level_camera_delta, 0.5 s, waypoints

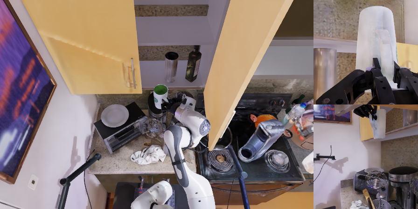R 48 877 705, -48 41 78, -85 1 -52, 14. Camera 1528, 0 79 61, 100 0 0

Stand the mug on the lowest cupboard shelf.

R490425526499485500486
